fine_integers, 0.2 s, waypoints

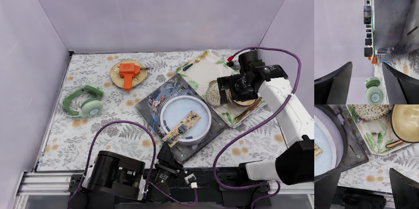R 289 -267 180, 41 6 -91, 15 -99 0, 84. L 118 3 95, 91 -40 -3, -4 0 -100, 52. Camera -127 25 847, 51 2 -86, 0 -100 -2
28930,-26658,17963,-30318,-2343,-6515,8391,11768,257,9498,-10200,15341,-15012,5178

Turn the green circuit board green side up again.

28924,-26658,17955,-30319,-2348,-6513,8438,11850,813,9806,-10475,15026,-14943,5222
